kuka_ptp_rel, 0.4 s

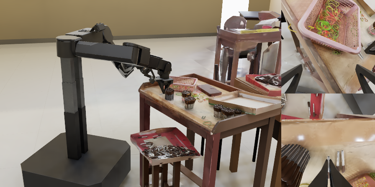R joints -87 -1 111 -68 78 17 -69, 486 76 25, 0 0 -100, -77 64 0, 2. L joints 17 -36 -43 136 22 80 -67, 368 224 65, 78 -3 -63, 27 -89 37, 99. Camera 998 -1725 695, -33 88 -34, 94 35 0

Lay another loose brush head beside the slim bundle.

R: PTP_REL {A1 -0.02, A2 0.15, A3 -0.08, A4 0.02, A5 -0.15, A6 -0.26, A7 0.17}
R: GRIP(10.5)
L: GRIP(98.9)
